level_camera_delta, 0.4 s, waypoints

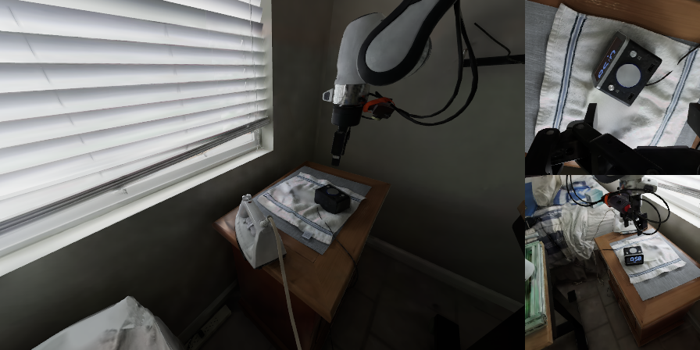R 229 239 511, -1 100 0, -50 0 -86, 87. Camera 433, -2 48 88, 100 4 0

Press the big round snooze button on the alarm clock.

done
